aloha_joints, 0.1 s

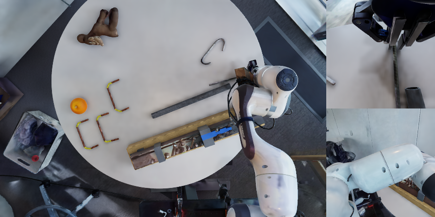R joints -12 73 3 -53 -4 129 65, 774 -142 16, 5 0 -100, -96 -27 -5, 21. Camera 757 231 1100, -13 1 -99, 1 -100 -1
[-0.217, 1.279, 0.055, -0.919, -0.062, 2.253, 1.127, 0.24]

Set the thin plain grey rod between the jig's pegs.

[-0.213, 1.290, 0.052, -0.901, -0.065, 2.244, 1.130, 0.24]
